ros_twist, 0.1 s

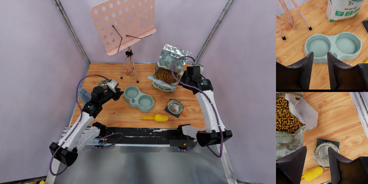R 288 -302 277, 69 -22 -69, -39 -92 -10, 45. L 249 148 243, 73 -63 -26, -65 -76 -2, 30. Camera -177 9 941, 51 2 -86, 2 -100 -1

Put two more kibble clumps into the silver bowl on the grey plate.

right_twist: {linear: {x: 0.103, y: 0.097, z: 0.033}, angular: {x: 0.00, y: 0.13, z: -0.03}}
right_gripper: {position: 0.045}
left_twist: {linear: {x: 0.000, y: 0.000, z: 0.000}, angular: {x: 0.00, y: 0.00, z: 0.00}}
left_gripper: {position: 0.030}
